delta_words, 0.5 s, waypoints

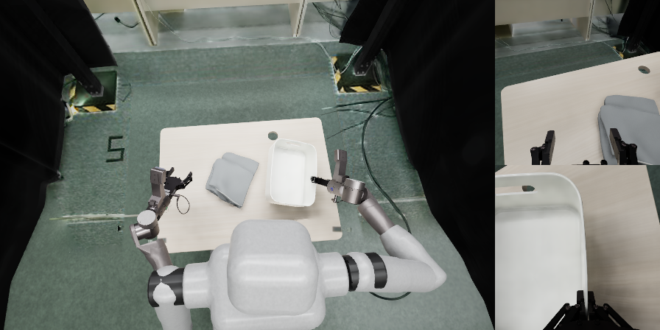R 284 1211 377, -35 83 44, 90 42 -8, 3. L -265 1094 366, 29 45 84, 96 -9 -28, 70. Camera 1296, 0 94 34, 100 0 0

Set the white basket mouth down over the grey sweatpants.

R left 121 down 14 near 27 tipaway 10 cw 7 tipleft 32 close 3 L right 130 down 46 near 99 tipaway 8 cw 6 tipright 14
